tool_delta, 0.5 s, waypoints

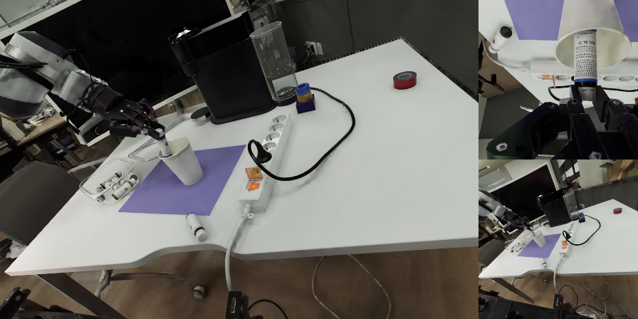R -301 207 553, 66 69 -29, 39 2 92, 21. Camera 376, -22 53 82, 93 38 0

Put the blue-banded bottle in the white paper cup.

R528508531499497502479
